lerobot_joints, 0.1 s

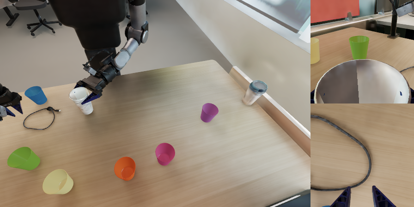R joints -21 -76 25 -97 -74 80 -84, 294 -433 77, 0 0 -100, 24 -97 0, 29. L joints 6 3 -41 -94 -56 -10 42, 320 -151 129, 66 -75 -2, -75 -66 0, 80. Camera 852 62 645, -61 20 -77, 28 96 2
{"right_j1.pos": -21.0, "right_j2.pos": -75.6, "right_j3.pos": 24.7, "right_j4.pos": -97.2, "right_j5.pos": -73.7, "right_j6.pos": 80.2, "right_j7.pos": -84.0, "right_grip.pos": 28, "left_j1.pos": 6.3, "left_j2.pos": 3.4, "left_j3.pos": -40.8, "left_j4.pos": -94.2, "left_j5.pos": -55.9, "left_j6.pos": -10.5, "left_j7.pos": 42.4, "left_grip.pos": 77}

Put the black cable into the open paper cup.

{"right_j1.pos": -21.0, "right_j2.pos": -75.6, "right_j3.pos": 24.7, "right_j4.pos": -97.2, "right_j5.pos": -73.7, "right_j6.pos": 80.2, "right_j7.pos": -84.0, "right_grip.pos": 27, "left_j1.pos": 3.2, "left_j2.pos": 5.2, "left_j3.pos": -43.7, "left_j4.pos": -90.7, "left_j5.pos": -30.3, "left_j6.pos": -9.2, "left_j7.pos": 65.3, "left_grip.pos": 74}
